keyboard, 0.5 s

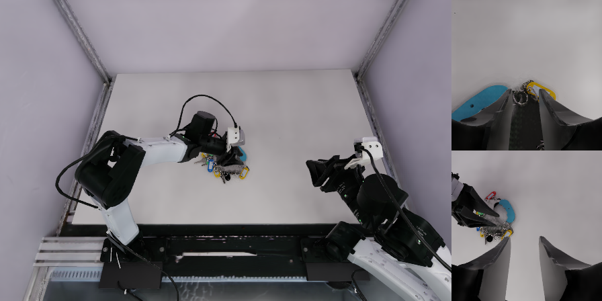R 221 587 292, -29 22 93, 93 29 22, 26. L 27 769 406, 90 44 0, 0 0 -100, 25. Camera 853, -3 87 49, 100 3 0

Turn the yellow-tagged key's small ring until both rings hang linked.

R> x1 L> a38 r49 w12 i1 q11 j1
